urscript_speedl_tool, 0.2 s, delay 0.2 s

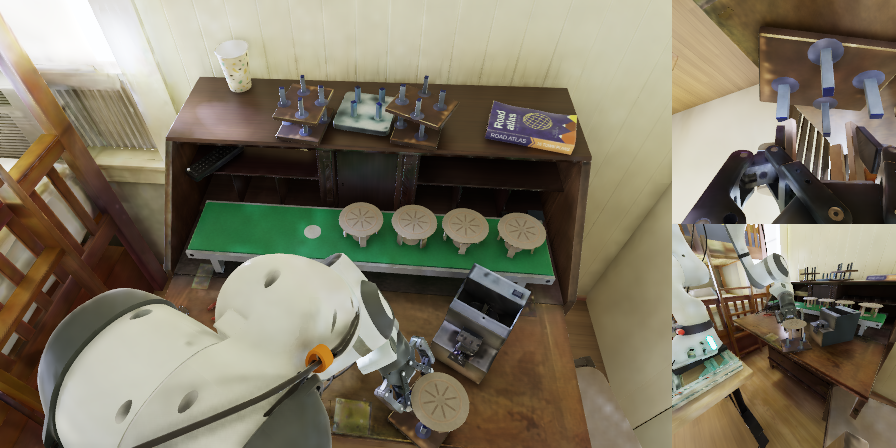R 132 874 280, 51 76 -40, 61 1 79, 63. Camera 947, -3 77 63, 100 4 0

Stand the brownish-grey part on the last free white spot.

speedl(in_tool([-0.001, -0.003, -0.001, 0.00, 0.00, 0.00]), a=5)
rq_move(114)
